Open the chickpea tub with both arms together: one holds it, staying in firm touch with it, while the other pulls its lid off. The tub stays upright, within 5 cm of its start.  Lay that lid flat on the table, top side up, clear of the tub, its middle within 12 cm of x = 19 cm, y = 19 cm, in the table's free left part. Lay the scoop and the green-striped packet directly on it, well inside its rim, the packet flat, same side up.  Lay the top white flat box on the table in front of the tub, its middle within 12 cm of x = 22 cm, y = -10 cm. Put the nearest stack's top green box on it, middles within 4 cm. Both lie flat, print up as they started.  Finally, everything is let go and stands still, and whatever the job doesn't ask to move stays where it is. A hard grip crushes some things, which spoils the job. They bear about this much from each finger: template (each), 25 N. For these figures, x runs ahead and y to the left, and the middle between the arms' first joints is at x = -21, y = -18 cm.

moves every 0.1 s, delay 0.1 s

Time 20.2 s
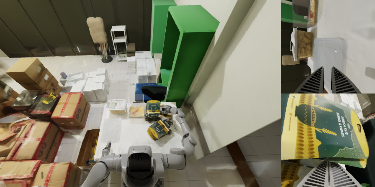C551 R554829456463569562512438577000e587759322 L408826350497551586509586450019e386721225

R498511500 L498483534499494489500
R498506500 L500483534499494489500
R504502499 L499482534499494489500
R509501497 L496482534499493489500
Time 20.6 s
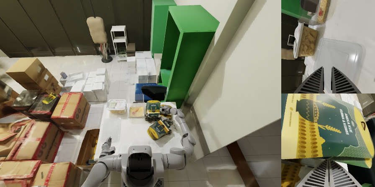C551 R554832456462569562512438577000e586759322 L408820363499553585527582449019e386723226

R513501496 L496482534499493489500
R514501496 L496482534499493489500
R515501496 L496482534499493489500
R515501495 L496482535499493489500
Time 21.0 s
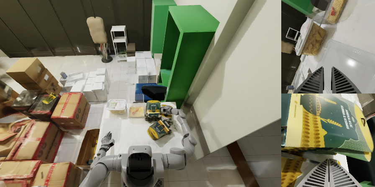C551 R558831455462569562512438577000e588759322 L407815375500556583544575450019e386729229

R515502495 L496482535499494489500
R515502495 L496481535500494489500
R516502495 L496481535499493489500
R516502494 L495482535499493489500
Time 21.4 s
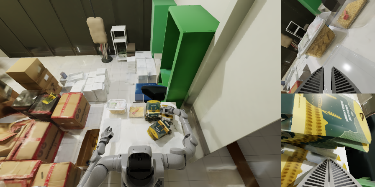C551 R563831454462569562512437577000e590758321 L406810387502558582560565453019e386737236

R511491495 L495481537499493490500
R507481496 L495483536498493490500
R514482489505498498514 L497484535498493490500
R525491480511496496509 L499485533497494490500
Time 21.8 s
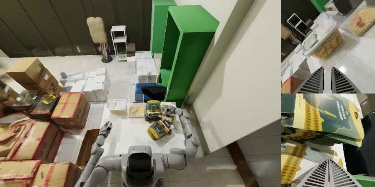C551 R567824452462567564511435575001e594757317 L404804400503560580573554458019e385746246

R522501478508497496508 L498490524498496493500
R522505476508497496509 L497491524498496494515
R525501476512496496509 L499495525496495492515
R522505476509496496506 L498493523497495494509
